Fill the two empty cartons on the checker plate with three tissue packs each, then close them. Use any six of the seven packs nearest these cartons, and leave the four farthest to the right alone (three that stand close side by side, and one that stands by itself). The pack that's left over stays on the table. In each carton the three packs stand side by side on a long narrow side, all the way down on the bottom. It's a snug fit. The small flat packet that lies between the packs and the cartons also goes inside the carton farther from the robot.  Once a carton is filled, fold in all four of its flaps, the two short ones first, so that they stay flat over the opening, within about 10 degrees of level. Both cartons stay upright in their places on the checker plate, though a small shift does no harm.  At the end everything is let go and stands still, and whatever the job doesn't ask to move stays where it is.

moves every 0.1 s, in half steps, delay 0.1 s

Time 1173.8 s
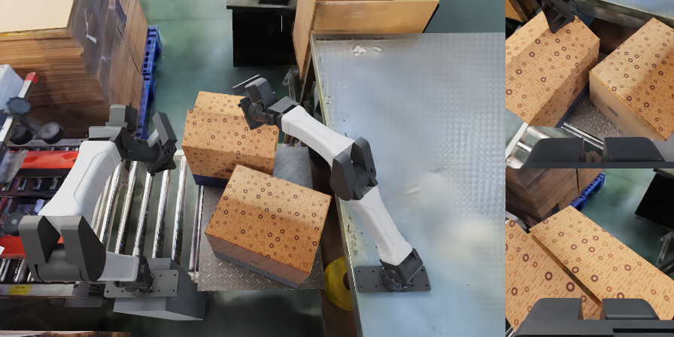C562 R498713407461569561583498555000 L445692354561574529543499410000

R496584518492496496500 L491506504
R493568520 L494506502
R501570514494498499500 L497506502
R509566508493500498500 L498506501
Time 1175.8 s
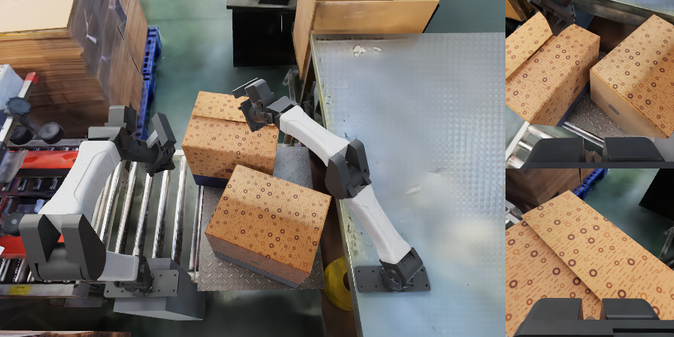C562 R499717408462573557582498557000 L444693354561574528543499410000

R514468495
R514470495
R514468495
R512468496
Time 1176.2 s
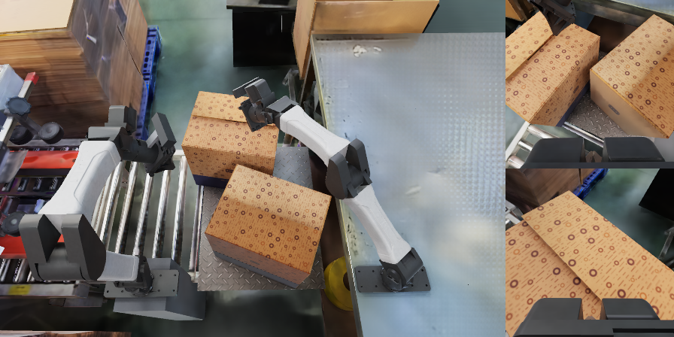C562 R500717407463574556582498557000 L444693354561574528543499410000

R512466496
R508466501
R506476501
R503492500
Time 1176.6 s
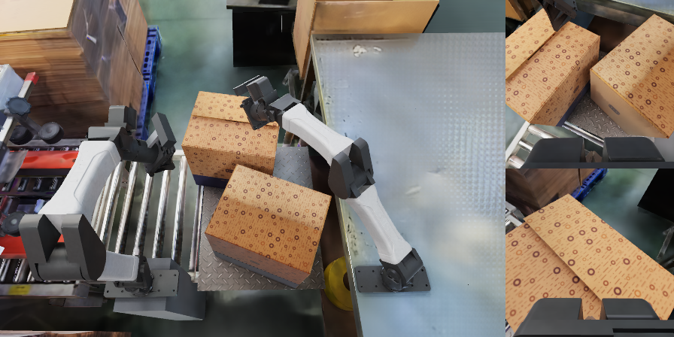C562 R501712407462573557582498557000 L444693354561574528543500410000

R500508497
R499516496
R498516497
R499512498
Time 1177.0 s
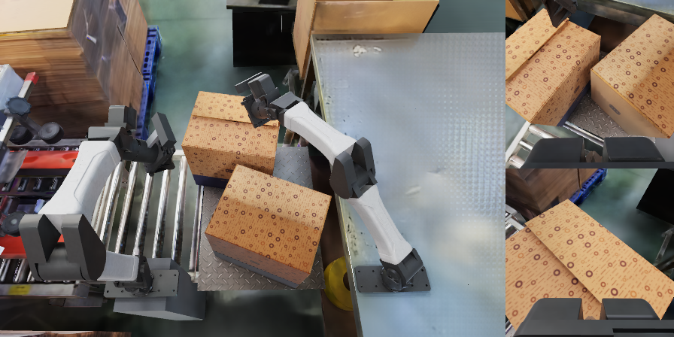C562 R501711407462572558582498557000 L443693354561574529543500410000

R497510500
R497510500
R497510500
R497508500
R497508500
R502514529505500504500 L500498523500502497500
R506520558510500507500 L499500546501504494500
R508526587516500511500 L502500566502506493500
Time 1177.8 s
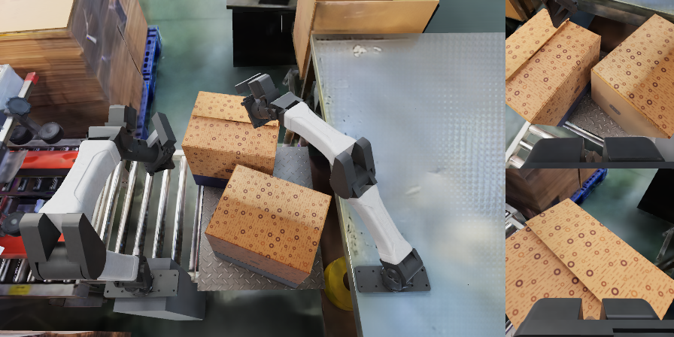C562 R501711407462572557582499557000 L443694355561574528543500410000

R508524580516500511500 L503498550502506493500
R506540561515498506500 L505496556506508491500
R497548540512496503500 L504494568506510488500
R489552531512494503500 L503498570505510486500
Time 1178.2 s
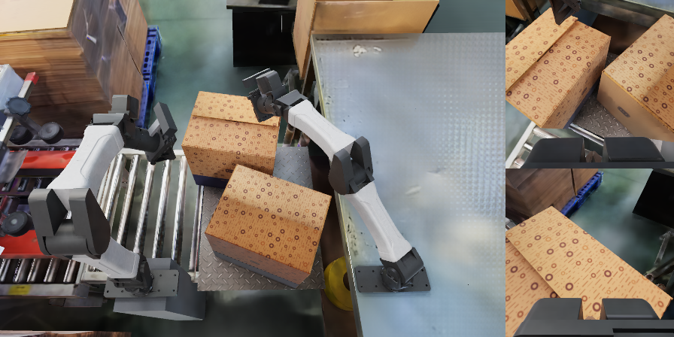C562 R505715417460568561584500554000 L442695365561574528542499409000

R484562519510494503500 L502506572504512485500
R487572512506494501500 L503512570504512485500
R489572508504496499500 L502510566504512485500
R488558511507496500500 L500518563502512483500
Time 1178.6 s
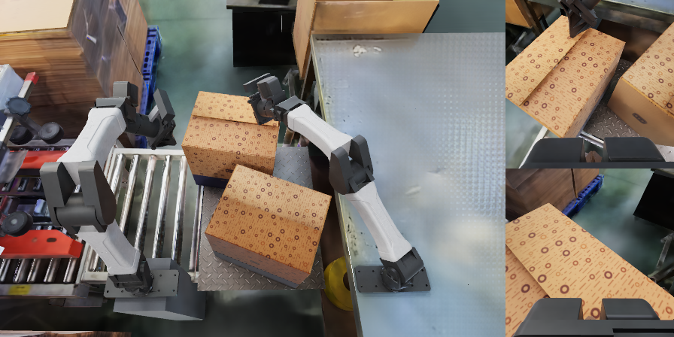C562 R504721419459567562583500555000 L441697379564571528540500408000

R491550512508496501500 L500524563502512483500
R491546512507496500500 L499524556500512483500
R494542505 L499532551500512483500
R496536501 L497538550500512483500
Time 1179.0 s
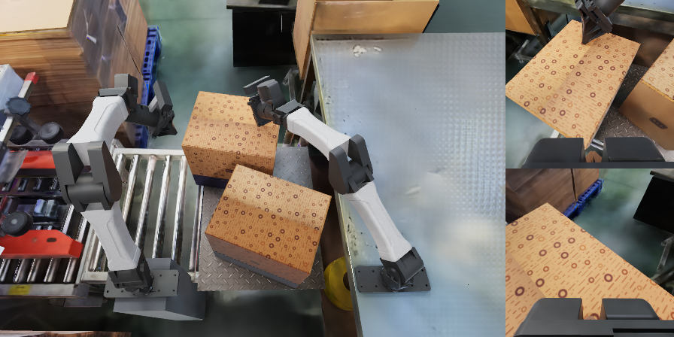C562 R504723420458565564583500555000 L439702391568568528537501407000

R497532500 L497536542498510484500
R499510496 L496544541497510482500
R500488493 L495548539497510482500
R501474492 L497546535497510482500
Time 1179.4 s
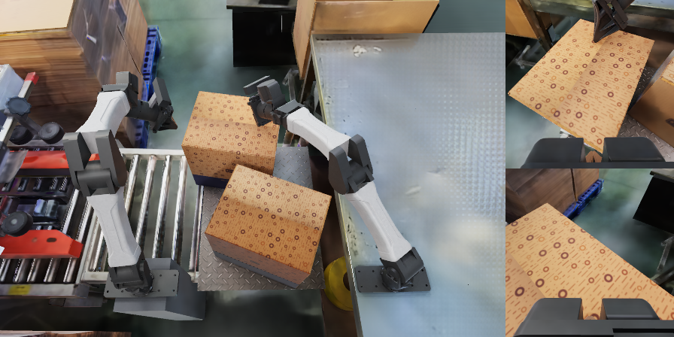C562 R504723420458565564583500555000 L436710403572564527534502406000

R516452488500498497514 L494554532497508482500
R532428486499500496507 L495558529498508481500
R538416484499502496506 L495554524498508481500
R551400491503504498500 L493560523498508481500
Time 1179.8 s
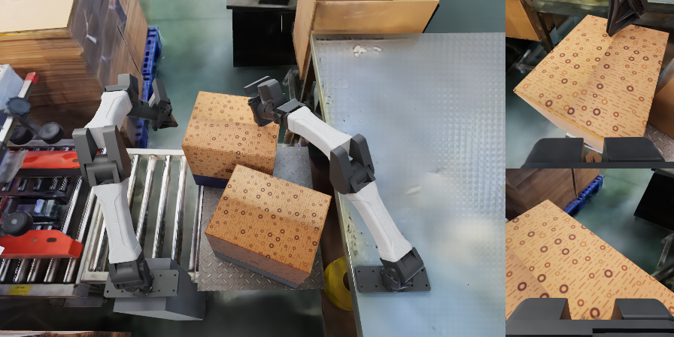C562 R505721418459567562583500555000 L434720411575560527532502405000

R568398496504508499511 L491564522498508481500
R573410497503508498508 L493562518500508483500
R579418495503510498512 L506566511500506483500
R580424490502510496507 L516566508501506484500
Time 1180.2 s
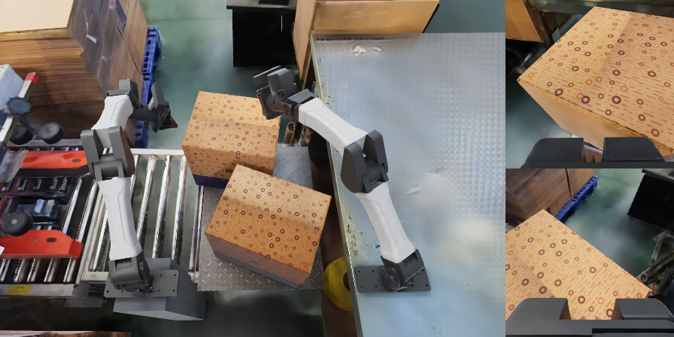C562 R515709418462567564586500551014 L431731416578556526531502405000

R572434483500508497505 L524560512504506485500
R571430481500508497507 L535554516509504488500
R574426479502508496507 L546548515510504490500
R572430476502508496505 L550540510508502491500
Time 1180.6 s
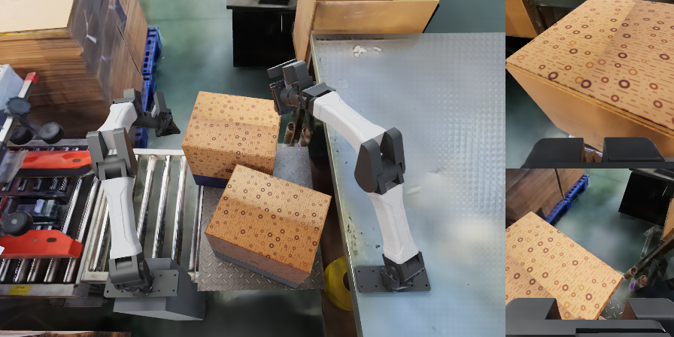C562 R526702415466569564588500547027 L431740418580554527531502405000

R577430472503510498509 L564530494502504489500
R579432468503510498509 L569520485498506487500
R574438469502508496505 L563508480495506486500
R575440466502510496510 L563490480495508484500
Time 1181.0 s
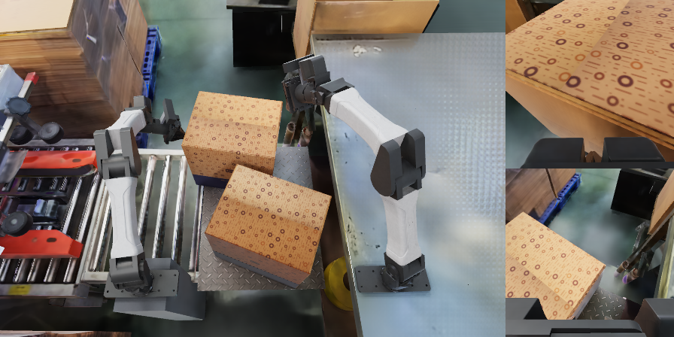C562 R537694411470570565591500542036 L439747416581553525529501404000

R577442462502510496511 L565480476494508482500
R573450457500510497506 L568476474493510480500
R576450455500510497510 L577474469493512478500
R577450452500510497512 L587472466490514477500
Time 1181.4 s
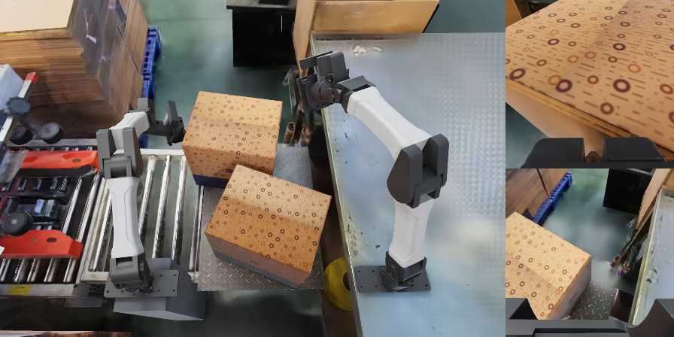C562 R547688406474571566593500537053 L440748415581553525530500405000

R571456451499510496506 L595470463492516476500
R570458447499510496508 L599470462490516477500
R571462444500510497510 L604470461492518476500
R569470442499510496506 L608470461490518477500
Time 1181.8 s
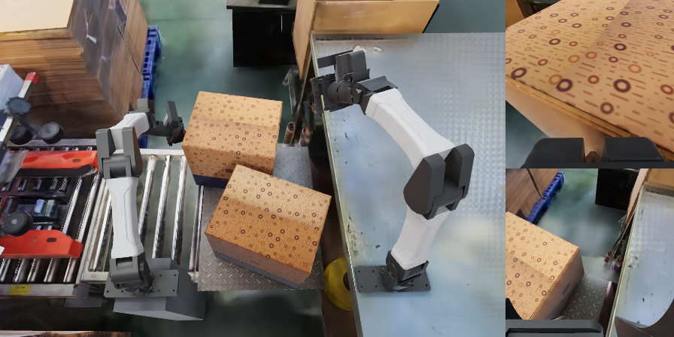C562 R556683400477571566595500532066 L440748415581552526531500405000

R570472440499510496504 L611470458490520477500
R568472438499510496505 L615472456490520477500
R566476438499510496500 L617470456490522477500
R565478433499510496500 L612472455490522477500
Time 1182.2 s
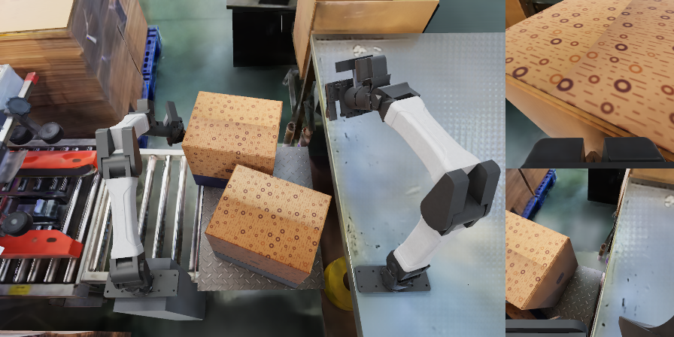C562 R566679391481573566596500527074 L440748415581552528532500405000

R565482430499512496500 L609474455489522478500
R561488431499510496500 L607474456489522478500
R560492430498512497500 L589478462491520482500
R560496427498512497500 L573482467492516486500
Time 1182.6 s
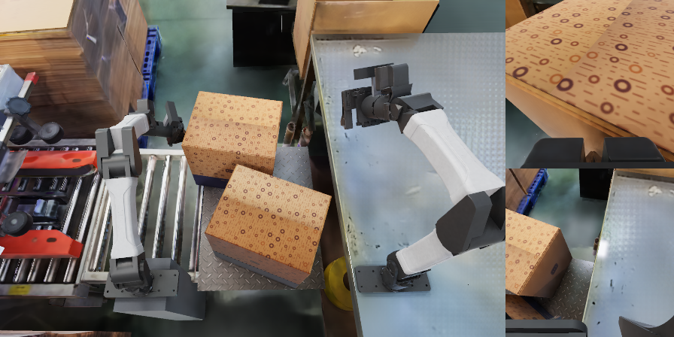C562 R575677381485573566598500521074 L440748415581552528533500405000

R557498429496512495500 L561484471493514488500
R554502426496512495500 L544484472493514490500
R548504428496510495500 L529482473492512493500
R545510431496510495500 L519482473491510494500
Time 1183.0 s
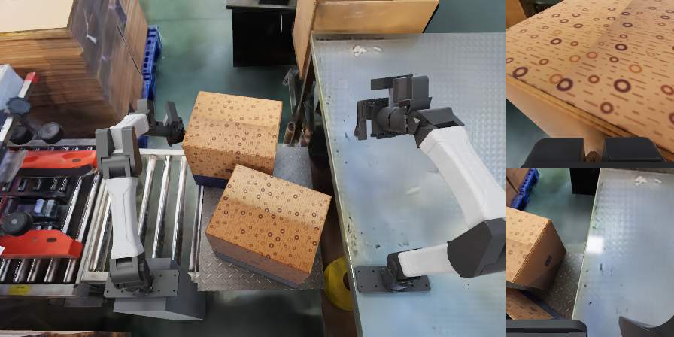C562 R583676370490574566599500516074 L440748415581552528532501405000

R535508451498508497500 L518482474490510493500
R521506471499504496500 L513472480492508493500
R513504488 L505466486494506492500
R510504493 L500466490497506492500
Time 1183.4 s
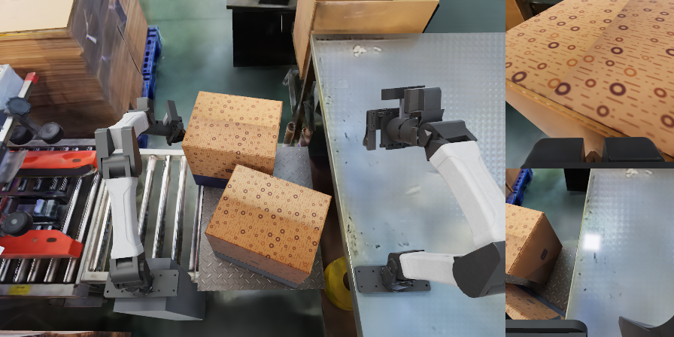C562 R587677363492575566599500512074 L440746415581553525530500405000

R510504493 L500464493497504492500
R510504493 L500468493498504494500
R510504493 L498470491497504492500
R508502494 L494470492497504492500
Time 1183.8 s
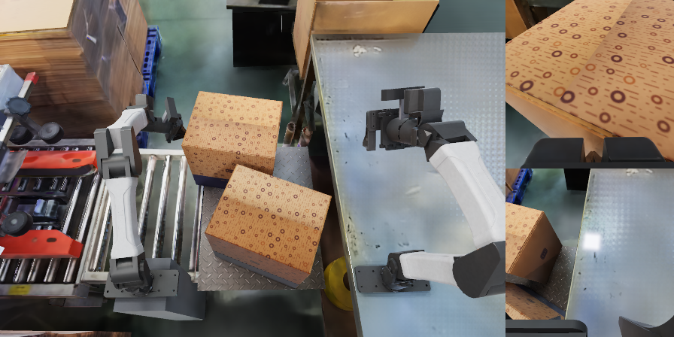C562 R587677363492575565599500512074 L440743415581553525529501404000

R508498497 L492468496500502493500
R504496499 L492474493500502493500
R504498499 L498484487494502492500
L502484486494504492500
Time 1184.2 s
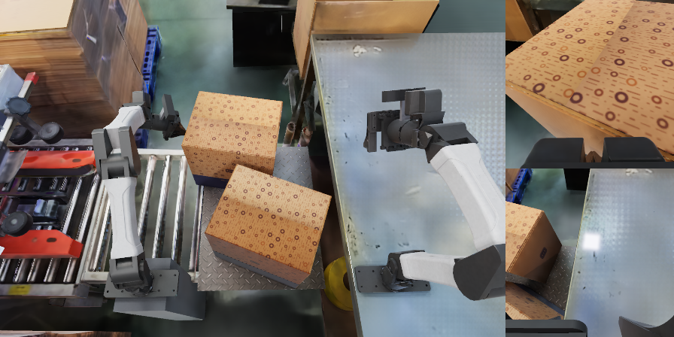C562 R587677362492575565599500512074 L438741417581553526530502404000

L506484488497504492500
L506490488497504492500
L507494482494502492500
L508494484494502492500
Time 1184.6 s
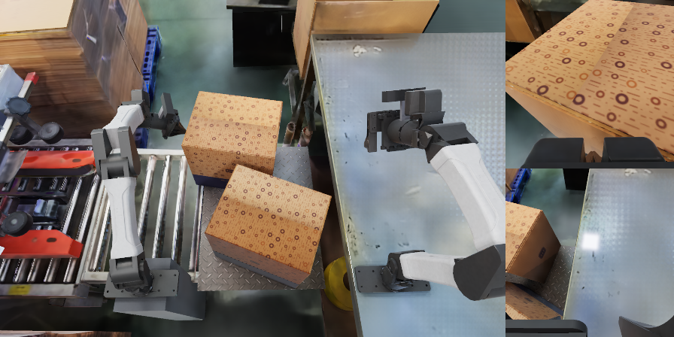C562 R588677362493575566599499512074 L437739417581553526529502404000

L506496485495502494500
L503496488496502495500
L501498492
L499498496
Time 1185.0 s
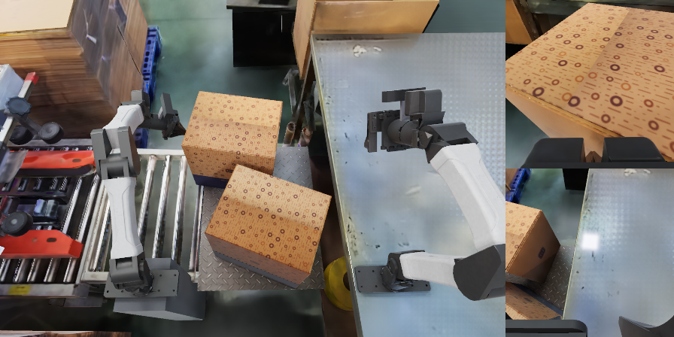C562 R588677362493575566599498512074 L438739416582551524528500404000

hold
hold
hold
hold
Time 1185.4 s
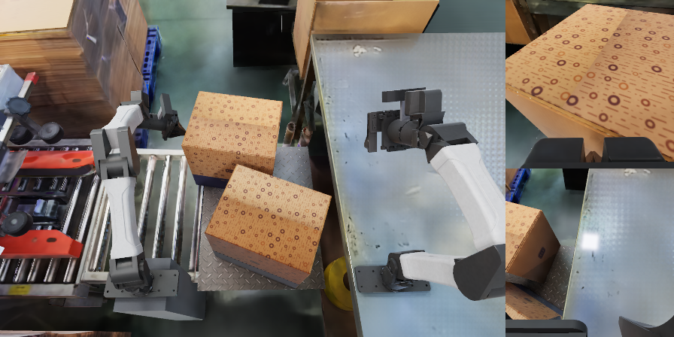C562 R588677362493575566599498512074 L438739415583551524528499404000

L503518478502506493500
L503536455505510486500
L503552435508514481500
L498528461515512486500
L517506480518512487500
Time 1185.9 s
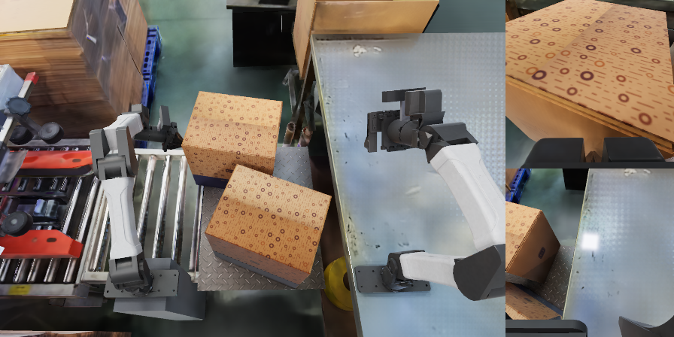C562 R588677362493575566599498512074 L438747405587546518525492403000

L537494489516512485500
L556496478505512484500
L570496467495512484500
L584494459488514484500
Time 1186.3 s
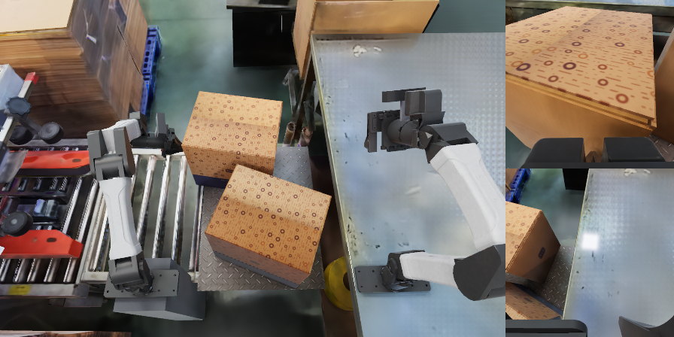C562 R588677362493575566599498512074 L438748403590539519522496403000

L599494452484516482500
L608494451483518480500
L615494450481518482500
L619494452484518485500
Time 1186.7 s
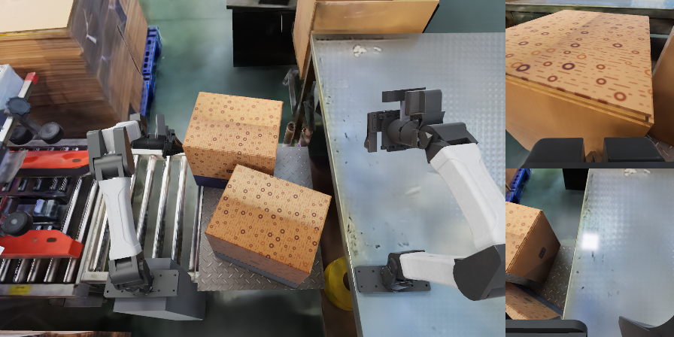C562 R588677362493575566599498512074 L439748402591537519522496402000

L622492453485518486500
L616492457486518488500
L605494463489518488500
L576494480495514494500
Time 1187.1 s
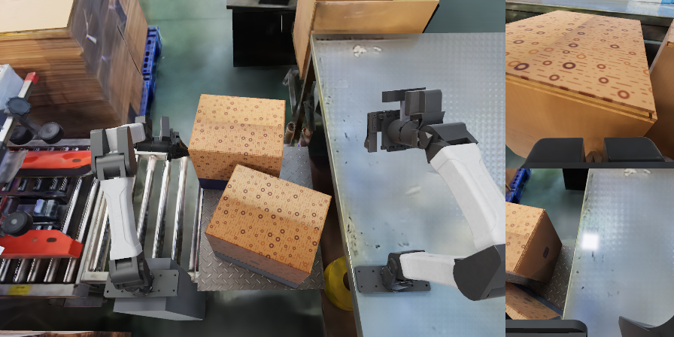C562 R588677362493575566599498512074 L444748398592536516520491402000

L550498493502510499500
L520496503505506504500
L492494513510504510500
L470480523511502512500
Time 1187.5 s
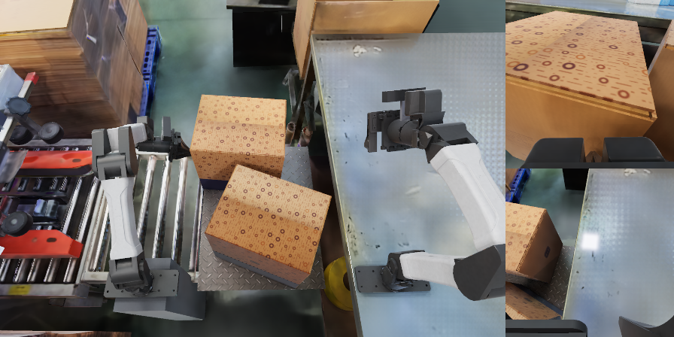C562 R588677362493575566599498512074 L445748398592535515519491402000

L446466531512500513500
L455468529511500514500
L445454527508498511500
L446440518504498509500
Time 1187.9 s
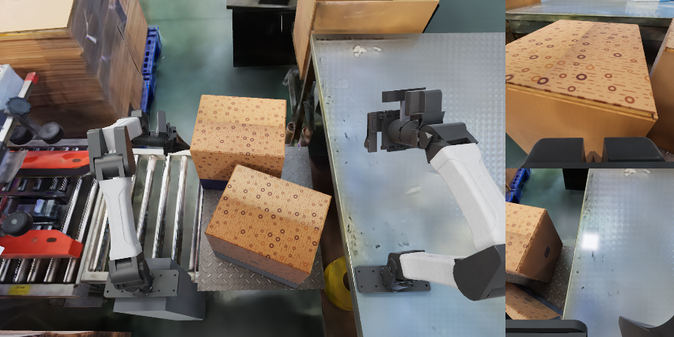C562 R588677362493575566599498512074 L441742402592536517519497402000

L457410513501500512514
L464392502496500515508
L486388478485498524515
L504376462478496534505
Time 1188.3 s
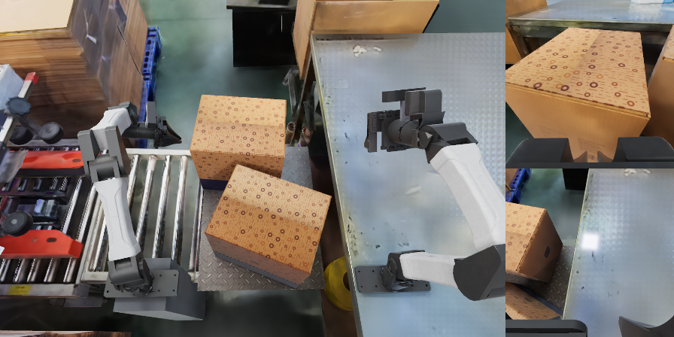C562 R588677362493575566599498512074 L434731403590539518521496402009

L513374455476490541518
L523388445471486545509
L529414435467480543518
L525436433465472544511
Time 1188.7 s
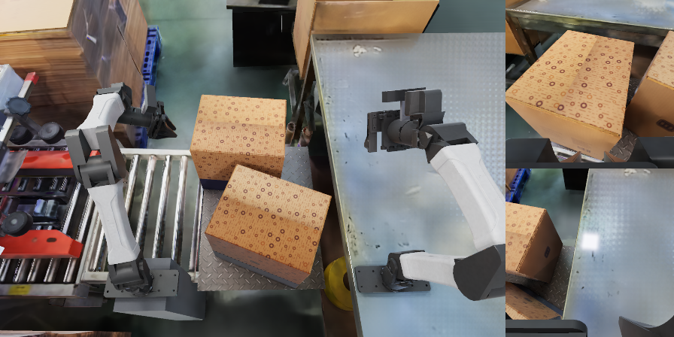C562 R588677362493575566599498512074 L437710397582555517525492404033

L512446433468464544518
L505442444475460544510
L501436452487454542518
L501434459493452540510
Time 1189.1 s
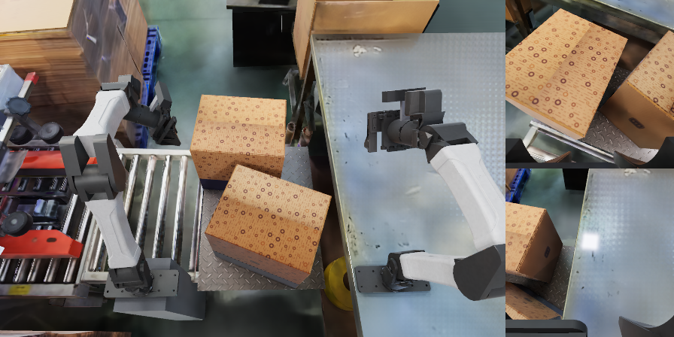C562 R588677362493575566599498512074 L441703385570569516538482409054

L500438457498448537516
L498440464503446533508
L495448464506442528507
L495450466508440524500
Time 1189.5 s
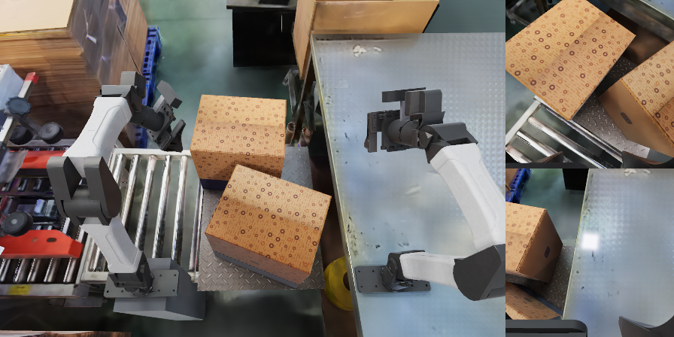C562 R588677362493575566599498512074 L443693375554580524557485419073

L494452469513438520500
L495452474515438516500
L493456475520438513500
L493456478522436509500
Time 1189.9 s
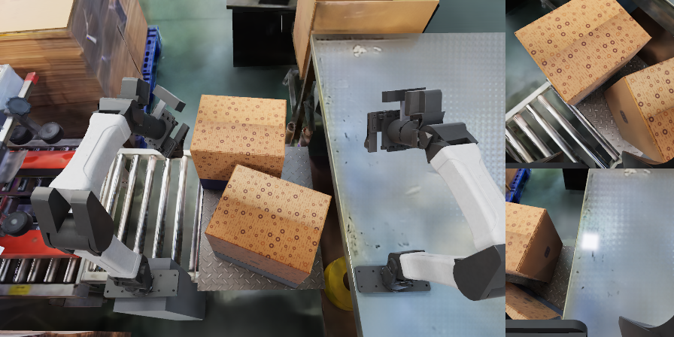C562 R588677362493575566599498512074 L444687365539584536576492435073

L492462483522440503500
L493466490523446500500
L493470500522454499500
L493476508520464500500
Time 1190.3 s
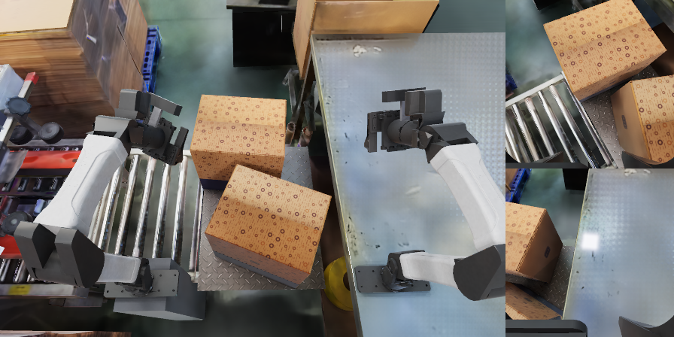C562 R588677362493575566599498512074 L443682358527582550590498456073

L496478511519468498500
L496480508519472498500
L498480504518472497500
L500476503519472496500
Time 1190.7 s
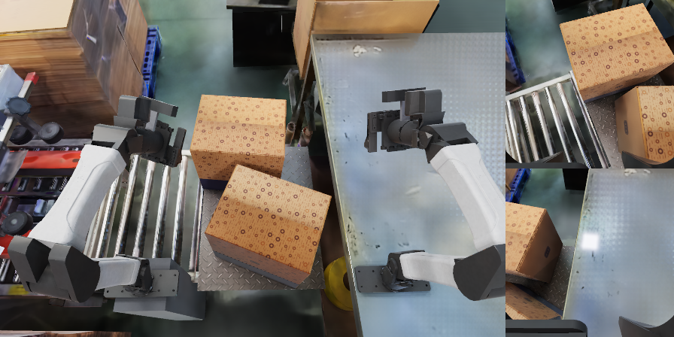C562 R588677362493575566599498512074 L443682356521581555594499466073

L500474503521472494500
L499478508518478497500
L500482513516484498500
L500484517514488499500
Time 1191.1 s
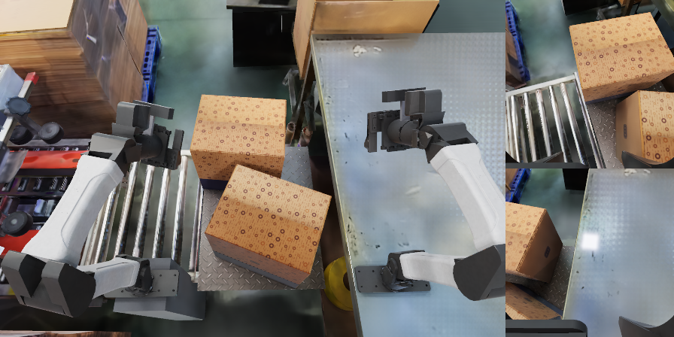C562 R588677362493575566599498512074 L442680354518578560596498473073

L500488517513490500500
L502486516512492499500
L502486516512492499500
L502486513510494500500
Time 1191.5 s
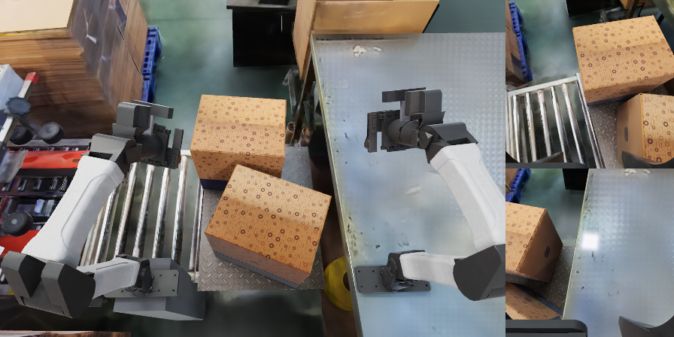C562 R588677362493575566599498512074 L442680355517577561597499475073

L502490509507496500500
L499496506
hold
hold
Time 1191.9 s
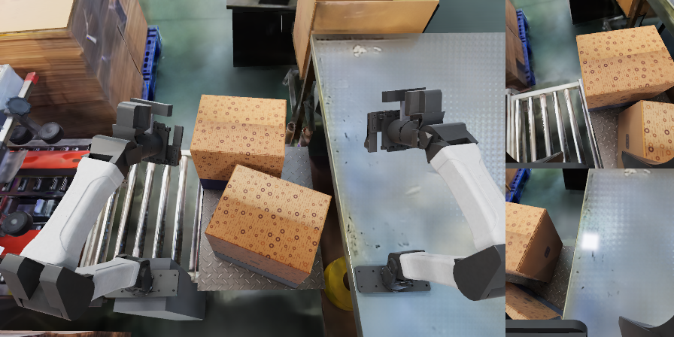C562 R588677362493575566599498512074 L443678357516575565597500477073

hold
hold
hold
hold
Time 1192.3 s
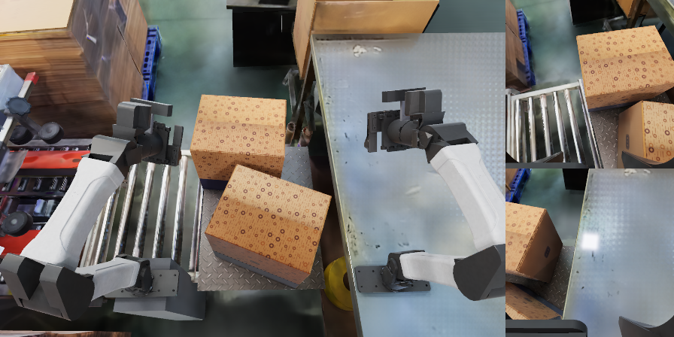C562 R588677362493575566599498512074 L443678357515575565597500477073

hold
hold
hold
hold
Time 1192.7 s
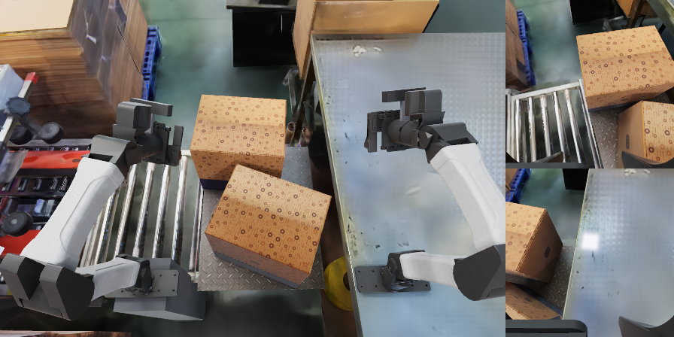C562 R588677362493575566599498512074 L443678357515575565597500477073

hold
hold
hold
hold
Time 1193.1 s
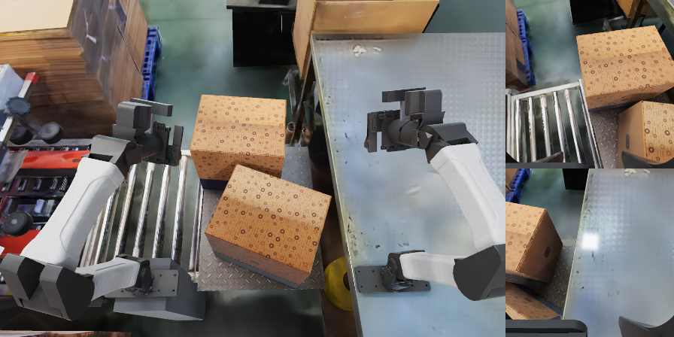C562 R588677362493575566599498512074 L443678357515575565597500477073

done
